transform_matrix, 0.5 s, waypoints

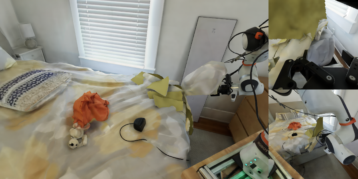R 545 -259 105, 73 58 -35, 62 -78 0, 88. Camera -68 646 712, 75 -35 -56, -40 -91 4
matrix: 0.276 0.620 0.735 0.545 0.220 -0.785 0.579 -0.259 0.936 0.002 -0.353 0.105; gripper: 0.088

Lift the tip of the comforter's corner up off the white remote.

matrix: 0.271 0.615 0.740 0.608 0.213 -0.789 0.577 -0.230 0.939 0.001 -0.345 0.068; gripper: 0.076
